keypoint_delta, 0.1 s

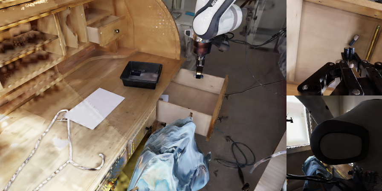R 254 492 810, 4 100 -1, -24 0 -97, 19. Camera 525, 0 60 80, 100 0 0

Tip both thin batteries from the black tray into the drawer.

R501533504487500486496500522
